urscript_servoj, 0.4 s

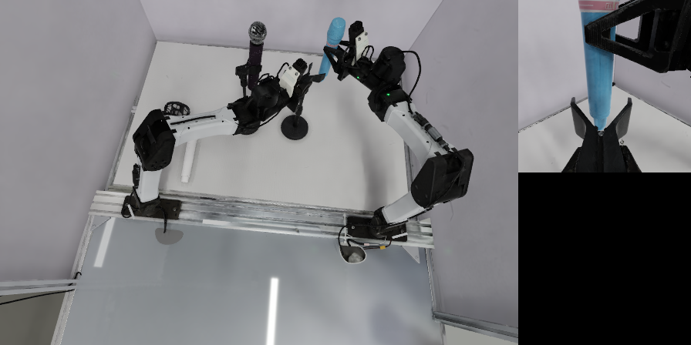R joints 20 92 76 15 -27 -2, 450 -151 367, 68 74 -3, -74 68 -3, 34. L joints -56 114 91 17 -13 -2, 378 -88 295, 73 -67 -11, -68 -73 0, 28. Camera -195 9 986, 35 2 -94, 9 -100 1
servoj([0.3547, 1.6133, 1.3203, 0.2687, -0.4712, -0.0420]) # right
rq_move(164) # right
servoj([-0.9746, 1.9958, 1.5877, 0.3005, -0.2265, -0.0328]) # left
rq_move(180) # left

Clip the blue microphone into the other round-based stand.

servoj([0.4257, 1.5616, 1.2626, 0.2686, -0.3830, -0.0357]) # right
rq_move(255) # right
rq_move(255) # left
